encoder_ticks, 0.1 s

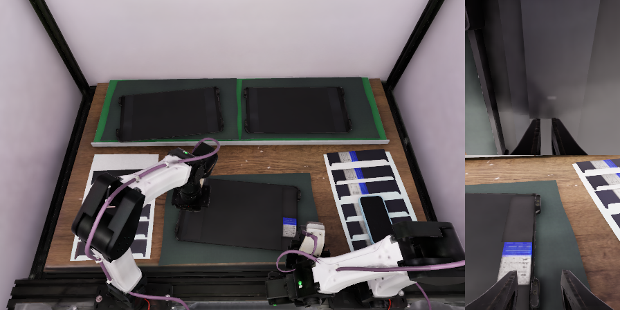R joints 93 83 33 -56 59 108, 136 -150 74, 86 -10 -49, -12 -99 0, 32. L joints -32 99 61 -54 1 -26, 242 155 31, -3 1 -100, -11 -99 -1, 7. Camera -161 38 953, 54 0 -84, -2 -100 -1
3103,2988,2426,1413,2716,3273,32,1685,3178,2747,1435,2062,1758,7

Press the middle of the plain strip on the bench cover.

3103,2988,2426,1413,2716,3273,32,1684,3175,2714,1484,2063,1757,7
